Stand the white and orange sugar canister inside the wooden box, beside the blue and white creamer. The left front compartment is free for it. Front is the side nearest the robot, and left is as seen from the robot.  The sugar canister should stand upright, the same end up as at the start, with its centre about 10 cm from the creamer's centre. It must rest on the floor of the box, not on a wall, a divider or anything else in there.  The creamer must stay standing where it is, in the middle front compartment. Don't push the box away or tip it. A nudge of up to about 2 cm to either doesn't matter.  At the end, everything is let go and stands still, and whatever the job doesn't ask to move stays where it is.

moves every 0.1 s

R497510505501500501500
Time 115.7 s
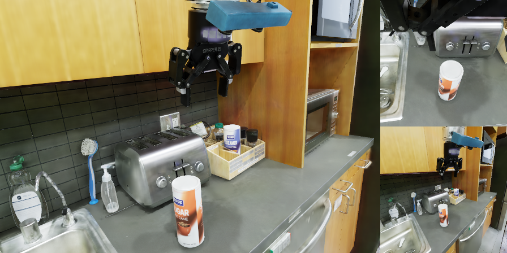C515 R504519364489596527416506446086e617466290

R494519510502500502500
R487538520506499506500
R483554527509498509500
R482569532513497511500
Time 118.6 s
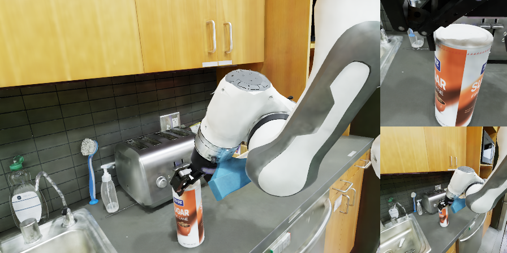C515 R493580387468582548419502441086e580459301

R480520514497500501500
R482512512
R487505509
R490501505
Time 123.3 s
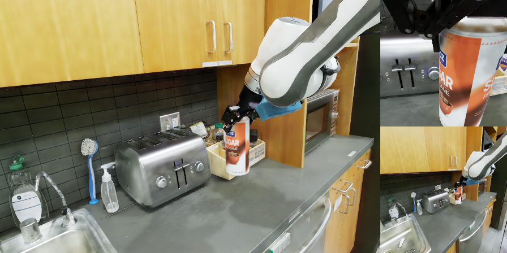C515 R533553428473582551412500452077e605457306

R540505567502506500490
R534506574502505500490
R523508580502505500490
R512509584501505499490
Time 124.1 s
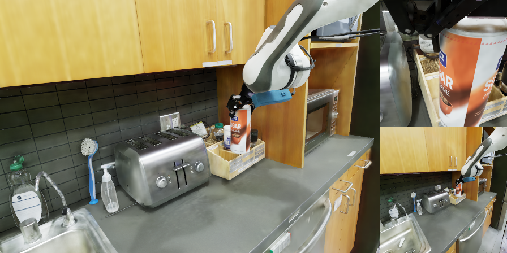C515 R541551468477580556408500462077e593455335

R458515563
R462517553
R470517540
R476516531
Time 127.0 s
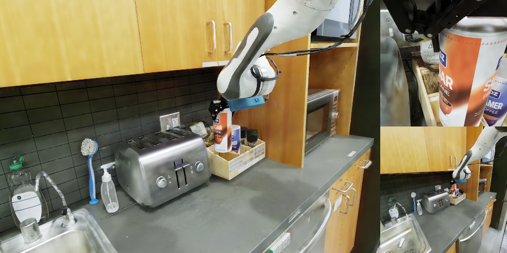C515 R528558485478579557407501463077e579461354

R498536501
R498542503498500499490
R499544505
R500542506498500499490
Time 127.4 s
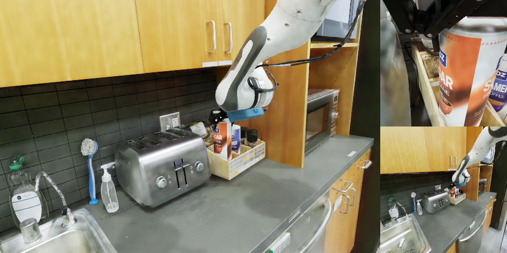C515 R528569485478581555407500463077e577463358

R500538506
R500531506
R498525506
R498520506
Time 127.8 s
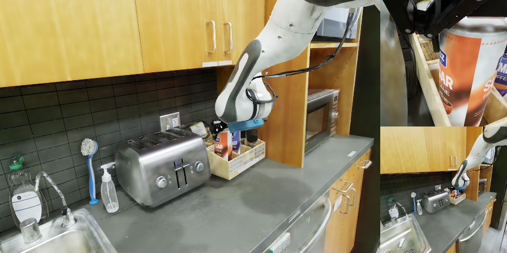C515 R528578485479581554407500464077e574466363

R498516506
R499512506
R499510506
R499507506
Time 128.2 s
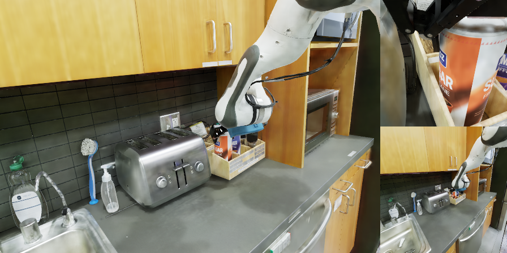C515 R528582485479581554407500464077e574468365

R498504506
R498503506
R498502506
R498502506
R499502505
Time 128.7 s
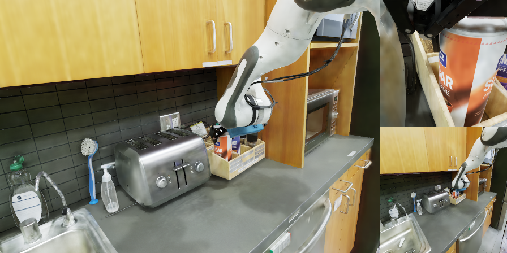C515 R528582485479581554407500464077e573468366

R499503505
R499502503
R500501502
hold
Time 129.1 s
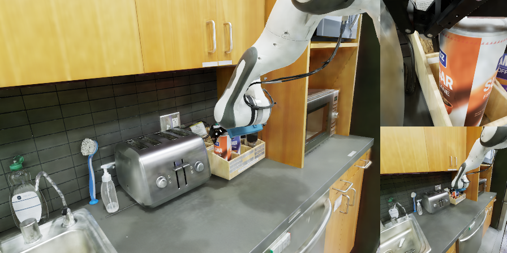C515 R527582486479581554407501463077e573469367

hold
hold
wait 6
R500501499499500499514
R500501499499500499509
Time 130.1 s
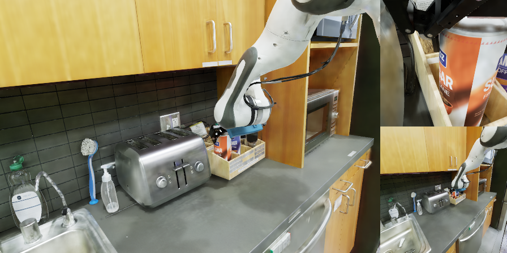C515 R527582486479581555407501463079e573469367

R500501499499500499509
R501502499499500499505
R501503497
R500503497
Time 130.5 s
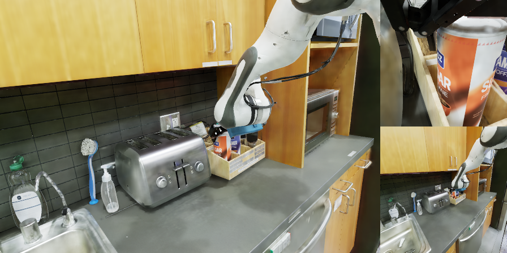C515 R528582487479581555407501463086e573469367

R499503497
R499502497
R500501498
hold
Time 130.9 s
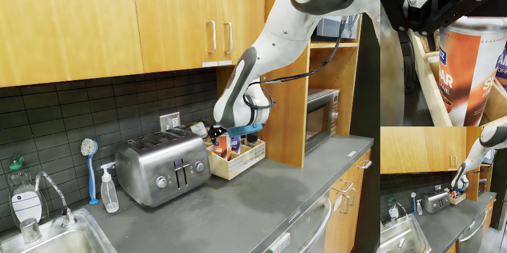C515 R527582486480582554407501463086e573468366

hold
R502493495
R504486490
R508474479
R511462468
R515456457
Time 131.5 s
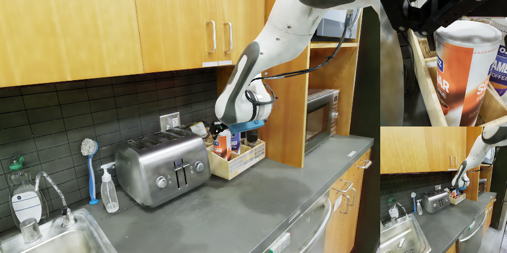C515 R529577484480581555407503463086e574466362

R518453449
R517460449
R516468452
R511480464
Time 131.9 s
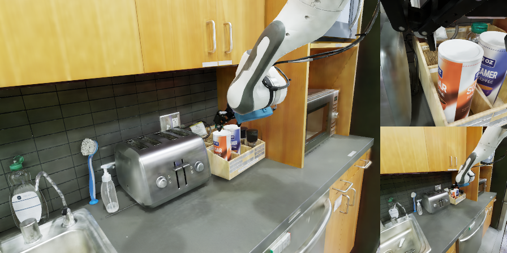C515 R533565474480582555407503463086e582459350

R507490475
R503496484
R500499489
R499499492
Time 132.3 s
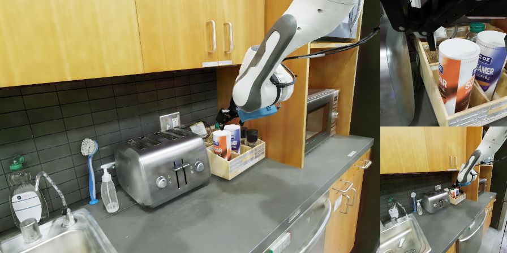C515 R535564470480582554407502463086e585457346

R499498493
R500497495
R501496496
R501497498
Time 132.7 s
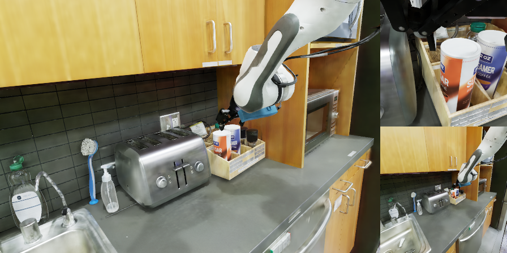C515 R534564469480582554407501463086e586457345

R500498499
hold
hold
hold
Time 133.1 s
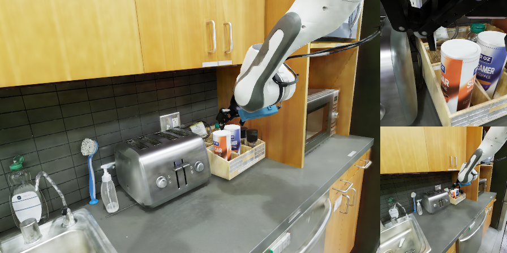C515 R534563469479582554407501463086e586457344

hold
hold
hold
hold
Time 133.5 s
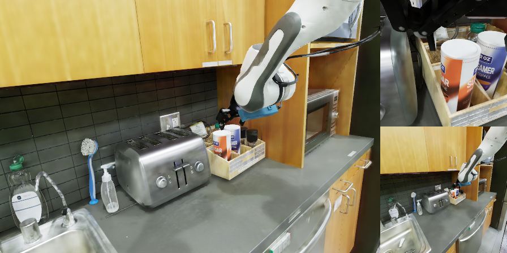C515 R534563469479582554407501463086e586457344

hold
hold
hold
hold
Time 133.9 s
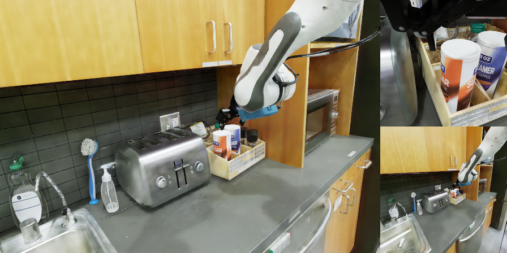C515 R534563469479582554407501463086e586457344

hold
hold
hold
hold
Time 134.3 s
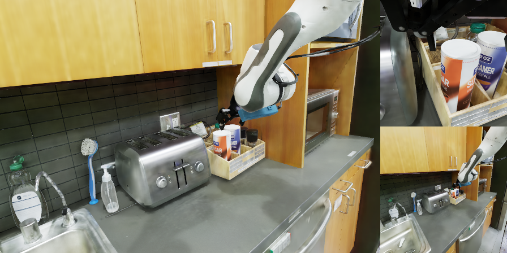C515 R534563469479582554407501463086e586457344

done
